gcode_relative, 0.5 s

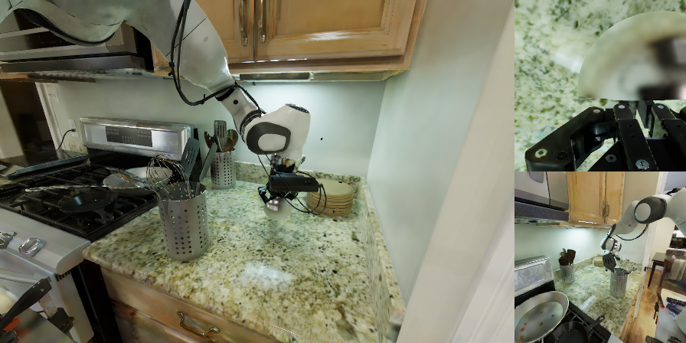R 631 -184 49, 11 19 -98, -57 82 9, 16. Camera 46 -390 404, 86 39 -33, 42 -91 2

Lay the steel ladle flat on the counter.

G91 G1 X0.2 Y-0.2 Z-1.3 A-0.2 B0.1 C0.2 S0.0
